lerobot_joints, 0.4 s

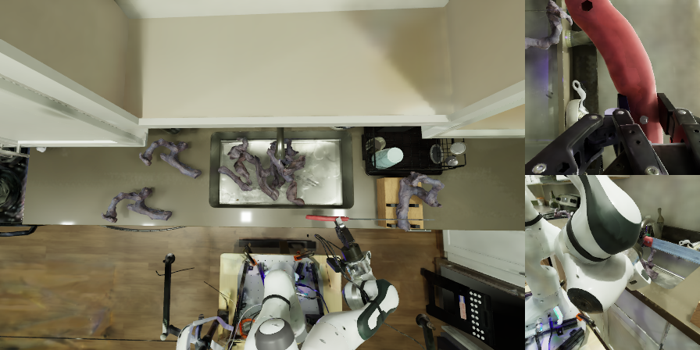R joints -66 -20 -8 -161 81 86 -49, 340 -202 184, 90 43 0, 1 -3 100, 31. Camera 420 54 1150, 9 6 -99, 5 -100 -6
{"j1.pos": -66.1, "j2.pos": -19.6, "j3.pos": -8.4, "j4.pos": -160.6, "j5.pos": 81.0, "j6.pos": 85.7, "j7.pos": -49.0, "grip.pos": 35}

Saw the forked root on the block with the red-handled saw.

{"j1.pos": -66.3, "j2.pos": -19.7, "j3.pos": -8.2, "j4.pos": -160.6, "j5.pos": 81.0, "j6.pos": 85.0, "j7.pos": -49.0, "grip.pos": 0}
